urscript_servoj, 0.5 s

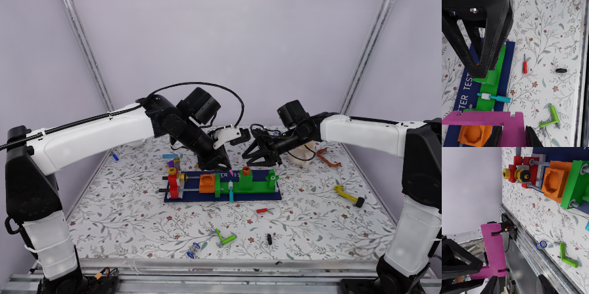R joints 29 104 81 -31 -58 40, 303 -64 211, -14 89 -43, 7 -43 -90, 33. L joints -52 105 103 -54 14 23, 249 4 242, 14 -58 -80, -98 -18 -4, 19. Camera -173 6 660, 77 2 -64, 1 -100 -2
servoj([0.5064, 1.8192, 1.4112, -0.5454, -1.0173, 0.7014]) # right
rq_move(162) # right
servoj([-0.9117, 1.8300, 1.7923, -0.9383, 0.2450, 0.3976]) # left
rq_move(200) # left

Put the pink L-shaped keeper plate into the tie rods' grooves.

servoj([0.4030, 1.6438, 1.4082, -0.8905, -0.8579, 0.2582]) # right
rq_move(163) # right
servoj([-0.8331, 2.1179, 2.0604, -1.2153, 0.2056, 0.6326]) # left
rq_move(255) # left
